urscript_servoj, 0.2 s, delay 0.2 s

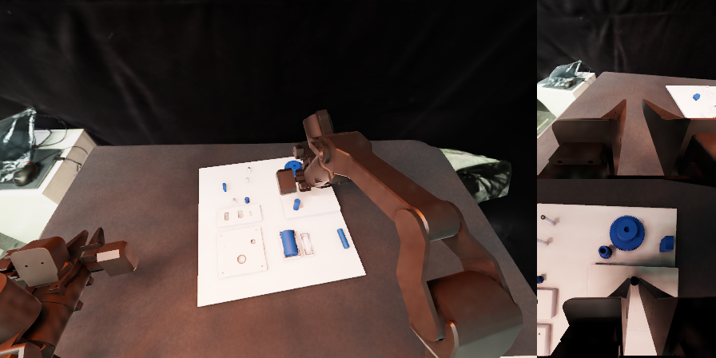R joints 12 130 108 -47 0 0, 516 -143 47, 36 7 -93, 20 -98 0, 9. L joints 10 63 19 26 -1 0, 340 313 138, 93 18 -31, 19 -98 0, 23. Camera 164 -24 556, 59 -2 -81, -2 -100 1
servoj([0.2055, 2.2727, 1.8891, -0.8137, -0.0031, 0.0071]) # right
rq_move(229) # right
servoj([0.1762, 1.0992, 0.3256, 0.4596, -0.0098, 0.0031]) # left
rq_move(186) # left

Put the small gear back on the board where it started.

servoj([0.2043, 2.2237, 1.7400, -0.6551, -0.0031, 0.0058]) # right
rq_move(247) # right
rq_move(187) # left
